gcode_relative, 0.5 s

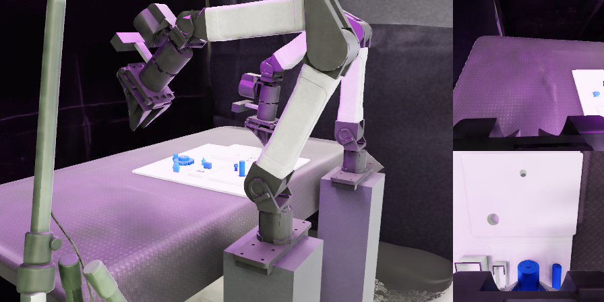R 246 -248 39, 15 0 -99, -1 -100 0, 29. L 311 266 199, 75 -1 -67, 0 -100 1, 28. Camera -328 951 382, 51 -82 -25, -85 -53 0

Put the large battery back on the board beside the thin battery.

T1 G91 G1 X1.2 Y-0.1 Z1.2 A0.0 B-0.2 C0.0 S44.9
T2 G91 G1 X0.0 Y0.0 Z0.0 A0.0 B0.0 C0.0 S27.3
